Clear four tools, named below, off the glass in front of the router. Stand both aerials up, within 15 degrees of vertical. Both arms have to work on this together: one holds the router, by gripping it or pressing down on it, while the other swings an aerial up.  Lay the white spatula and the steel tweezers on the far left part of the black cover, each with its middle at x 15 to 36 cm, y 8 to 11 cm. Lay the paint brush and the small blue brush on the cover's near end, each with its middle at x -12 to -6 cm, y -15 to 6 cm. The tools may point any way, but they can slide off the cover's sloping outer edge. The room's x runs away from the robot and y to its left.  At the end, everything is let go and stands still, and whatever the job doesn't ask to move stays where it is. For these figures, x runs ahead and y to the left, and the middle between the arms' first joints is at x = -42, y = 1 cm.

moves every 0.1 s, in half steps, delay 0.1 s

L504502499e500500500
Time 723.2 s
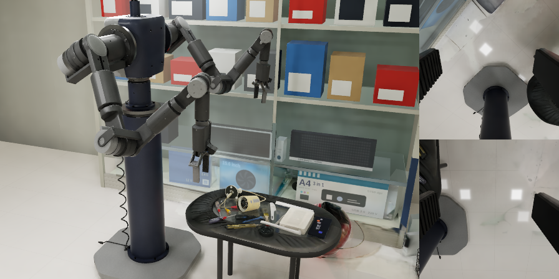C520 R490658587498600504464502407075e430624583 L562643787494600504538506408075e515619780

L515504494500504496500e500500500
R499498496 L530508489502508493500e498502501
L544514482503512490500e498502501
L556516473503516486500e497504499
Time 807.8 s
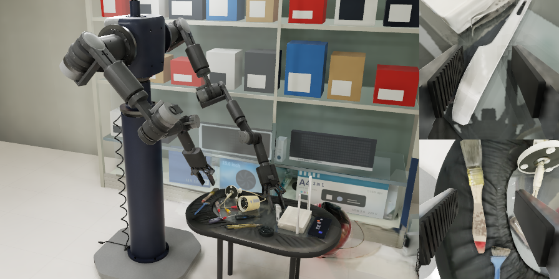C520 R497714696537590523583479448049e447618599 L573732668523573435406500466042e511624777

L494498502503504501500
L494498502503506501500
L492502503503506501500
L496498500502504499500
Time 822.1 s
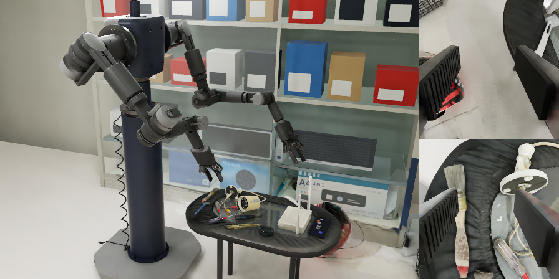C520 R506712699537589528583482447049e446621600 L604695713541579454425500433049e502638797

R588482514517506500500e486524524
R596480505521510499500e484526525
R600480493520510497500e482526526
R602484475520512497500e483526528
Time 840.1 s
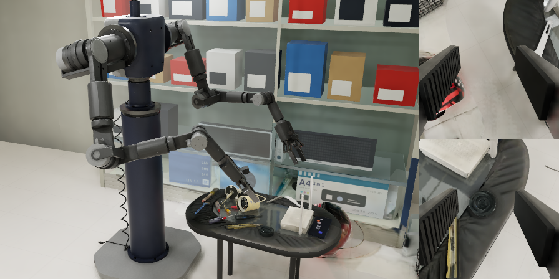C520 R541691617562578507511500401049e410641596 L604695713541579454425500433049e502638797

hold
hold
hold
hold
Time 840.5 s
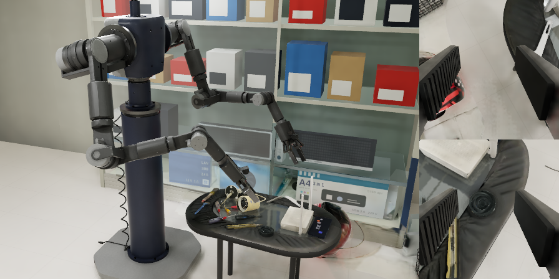C520 R541691617562578507511500401049e410641596 L604695713541579454425500433049e502638797

hold
hold
hold
hold
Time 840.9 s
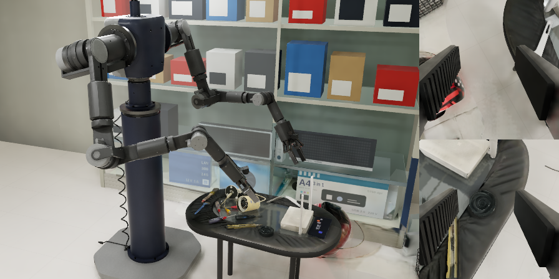C520 R541691617562578507511500401049e410641596 L604695713541579454425500433049e502638797

hold
hold
hold
hold
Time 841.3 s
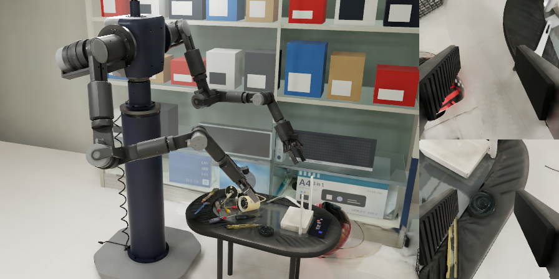C520 R541691617562578507511500401049e410641596 L604695713541579454425500433049e502638797

done
